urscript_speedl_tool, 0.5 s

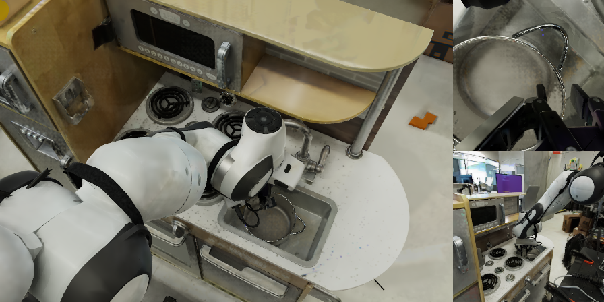R 87 969 451, 5 100 1, -28 0 96, 30. Camera 950, 0 86 52, 100 0 0

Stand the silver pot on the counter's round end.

speedl(in_tool([0.001, -0.001, 0.000, 0.00, 0.00, -0.01]), a=5)
rq_move(255)
